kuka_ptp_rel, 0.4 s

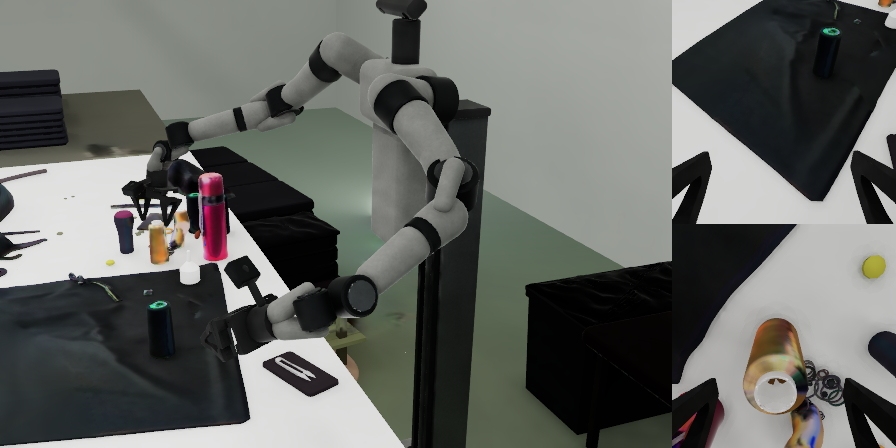R joints -28 48 -18 -66 -11 34 -66, 533 -473 125, 14 11 -98, 65 -76 1, 80. L joints -8 66 -9 -74 44 -16 -73, 518 393 219, 45 -78 -43, -87 -50 0, 89. Torso joints 700. Base. Camera 732 1530 824, -32 -88 -34, -94 34 0

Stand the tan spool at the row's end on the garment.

R: PTP_REL {A1 0.65, A2 -5.91, A3 2.54, A4 8.20, A5 -4.78, A6 -4.71, A7 1.38}
R: GRIP(79.9)
L: GRIP(90.0)
